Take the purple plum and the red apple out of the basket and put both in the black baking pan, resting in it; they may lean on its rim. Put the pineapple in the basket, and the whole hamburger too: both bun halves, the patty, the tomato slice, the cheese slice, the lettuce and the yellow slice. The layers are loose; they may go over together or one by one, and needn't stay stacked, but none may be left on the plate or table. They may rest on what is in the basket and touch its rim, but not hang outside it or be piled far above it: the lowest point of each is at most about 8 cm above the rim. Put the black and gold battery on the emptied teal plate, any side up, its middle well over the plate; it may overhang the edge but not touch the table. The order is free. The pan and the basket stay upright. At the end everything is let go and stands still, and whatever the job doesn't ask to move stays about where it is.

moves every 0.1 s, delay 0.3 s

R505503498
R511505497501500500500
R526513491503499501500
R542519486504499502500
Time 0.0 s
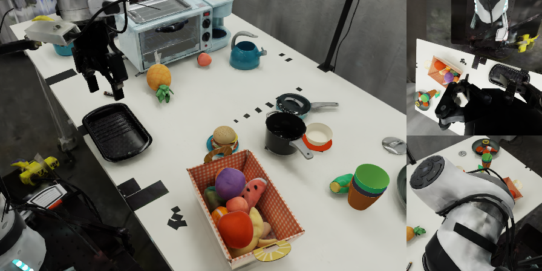C546 R446623395510596475423523559088e375522318

R561529479506499503500
R573535475507498503500
R581540473507498503500
R583542472507498504500
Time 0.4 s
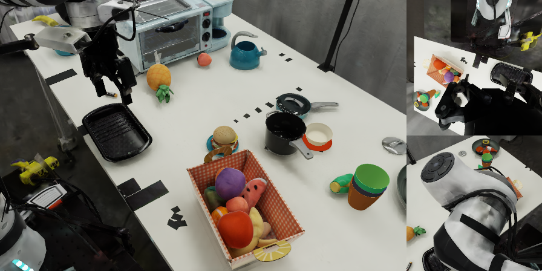C546 R455627393509597479422520560088e378521320

R584543473507497504500
R587542474507497504500
R589541476507497503500
R589541477507498504500
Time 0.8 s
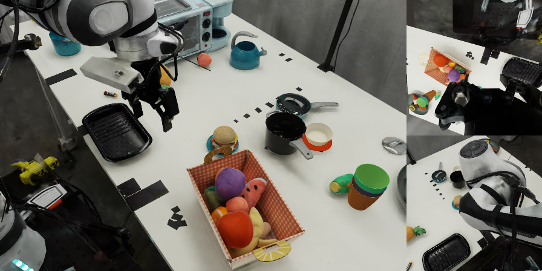C546 R477639384505599488421511561088e390519328

R581538481506498504500
R575534484506498503500
R559526490504498502500
R545519495503498501500
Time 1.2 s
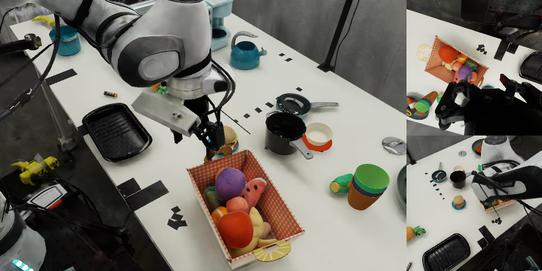C546 R500650376502600496420504560088e407520337

R529510499
R518503502
R512499502
R509498501
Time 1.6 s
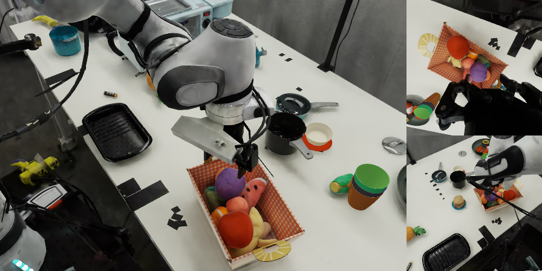C546 R513658373500600499419501559088e420523344

R507498501
R507498501
R506499500
R505500499
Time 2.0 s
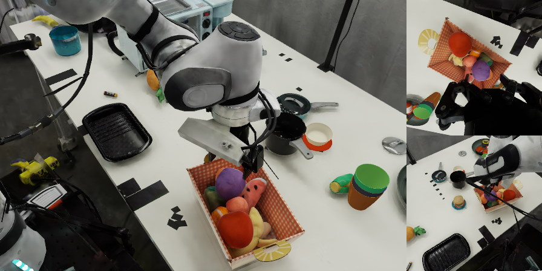C546 R514658373500600499419501558088e422524345

R503500499
hold
hold
hold
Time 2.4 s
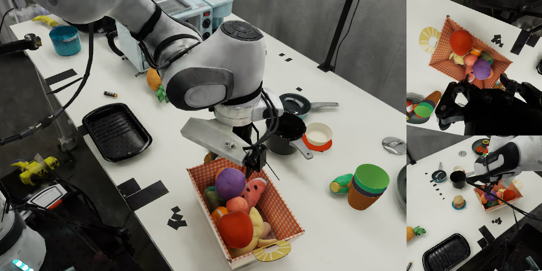C546 R516658373500600500419500558088e423524345

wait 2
R499506501
R499512501
R499527502
R498539503
R498545503
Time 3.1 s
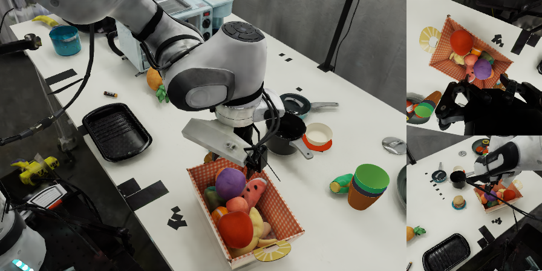C546 R516658373500600500419500558088e424525346

R497545503
R497537502
R497529502
R498517502
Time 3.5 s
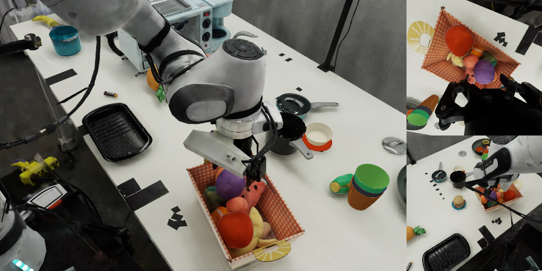C546 R516669373500600500419500558088e429528349

R499508502
R499502503
R499499503
R499499503501500500460
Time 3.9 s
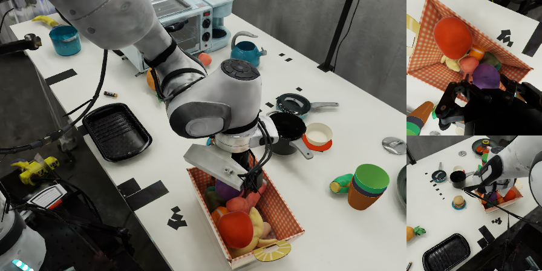C546 R516676373500600499419500558088e434531352

R499499502501500500460
R499499501501500500460
R499498501500500500460
R499498500500500500460
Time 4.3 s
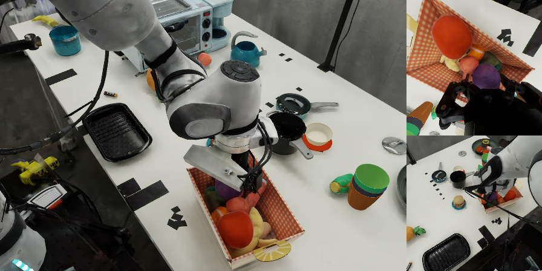C546 R516677374500600500419500558076e434531352

R499498500500500500460
R499498500500500500460
R499498500500500500460
R499498500
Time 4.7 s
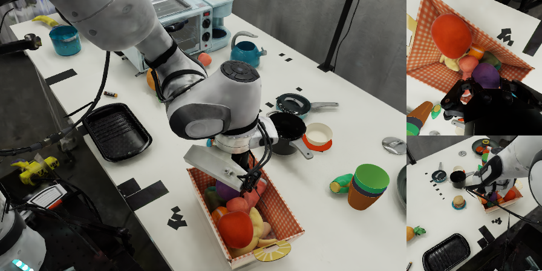C546 R516677374500600500419500558060e434531352

hold
hold
hold
R498500500
R498500499
R498500499
R498500499
R498500499
R498500499
R498500499
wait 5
R500495500
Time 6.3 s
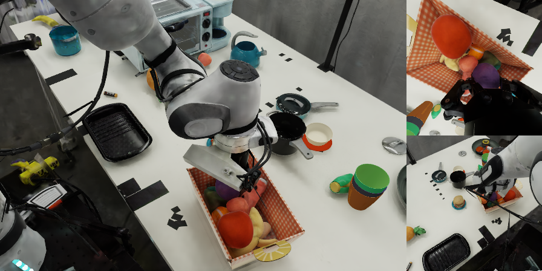C546 R515676374500600500419500558060e433530351

R500489500
R500473500
R500459499
R496440502
R492426504
R476431517
R461441529
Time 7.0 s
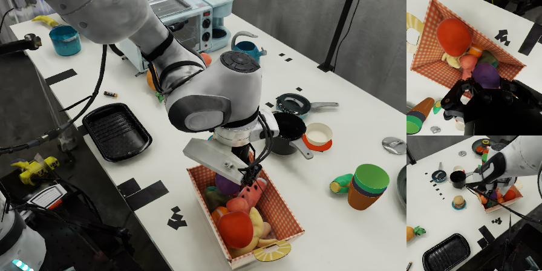C546 R515668375500600501418500557060e428527348

R444467542
R433488550
R429505552
R429514552
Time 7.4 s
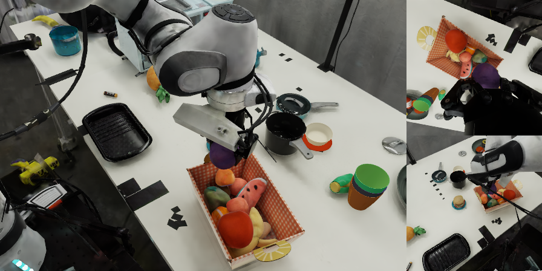C546 R508649382500600501418499558060e415521342

R433517551
R436518552
R438518553
R438518554
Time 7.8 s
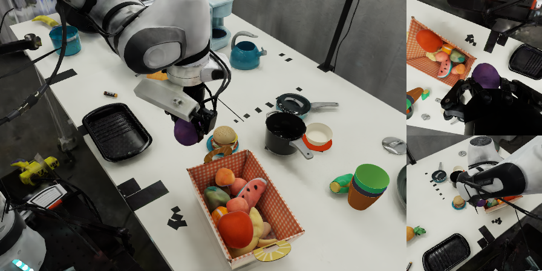C546 R485651398498600500418498557060e407519341

R438518555
R438518556
R438520558
R438522560
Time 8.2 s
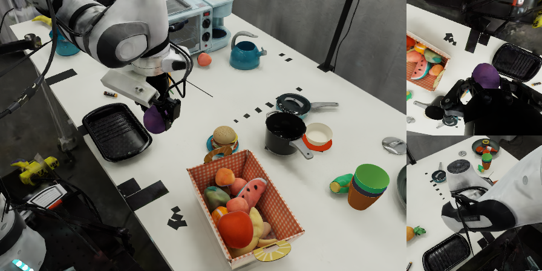C546 R464656413499600499418500557060e403519343

R438525561
R439526562
R443535562
R446543562
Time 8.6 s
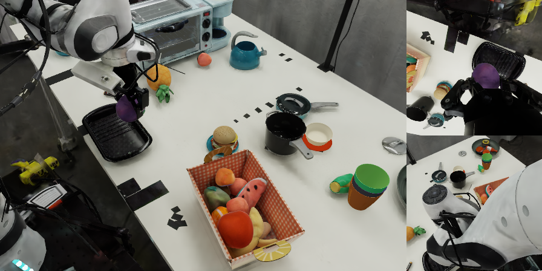C546 R444660428500600499418500557060e402520348

R461554550
R474563539
R488560527
R497555520
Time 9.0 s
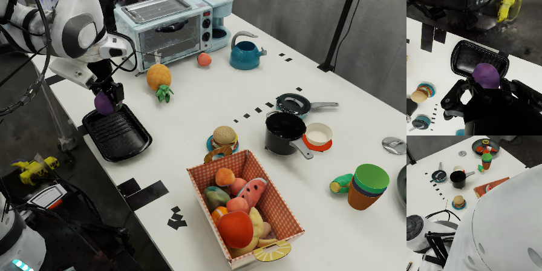C546 R428667440501600500418501557060e404522357

R502544516
R503535515
R502524514
R501516514
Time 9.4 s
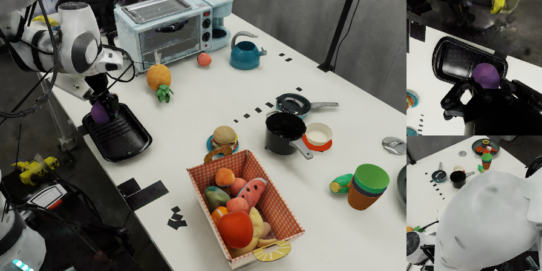C546 R423683444500600499418500557060e411529370

R501511513
R501508512
R501508511501501499528
R501508510501501500528
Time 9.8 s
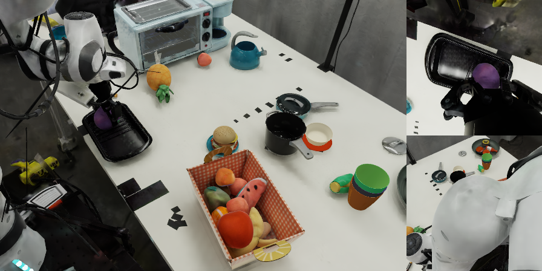C546 R423687445499600499418500558060e413532374

R501508509501501500528
R501507506500501500521
R501504503500500500512
R500501501
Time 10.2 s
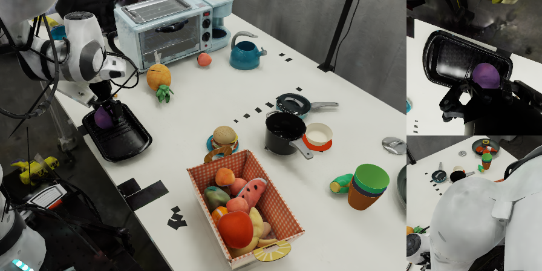C546 R423688447500600500419500558076e413533376

hold
R500498499
R500498499
R500498499
